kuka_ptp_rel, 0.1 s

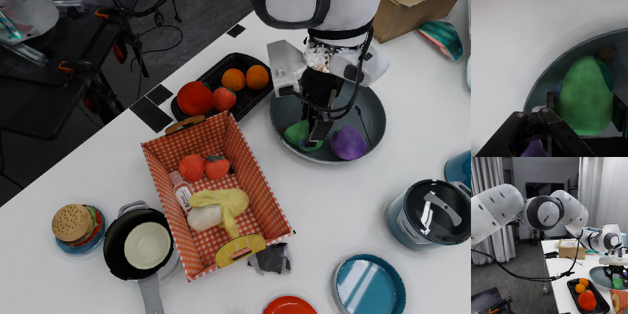R joints -9 60 -3 -66 -14 129 -15, 752 -188 40, 1 -24 -97, -25 94 -24, 57. Camera 692 -549 577, -12 45 -89, 97 23 -2

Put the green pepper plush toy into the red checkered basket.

PTP_REL {A1 -0.61, A2 -3.86, A3 0.21, A4 -2.57, A5 0.49, A6 -1.24, A7 -1.26}
GRIP(17.2)
